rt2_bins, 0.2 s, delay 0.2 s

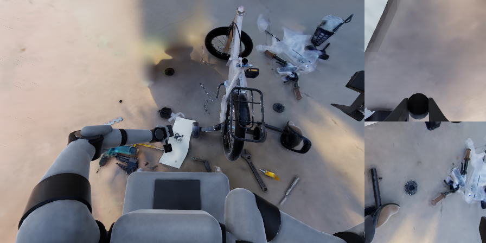R 380 -531 532, 69 11 -71, 67 -44 59, 89. L 431 102 61, 33 25 -91, -33 93 14, 16. Camera 89 -34 933, 43 1 -90, 0 -100 -1

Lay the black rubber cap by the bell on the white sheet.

0 128 128 128 128 128 128 2 116 114 127 128 129 136 255
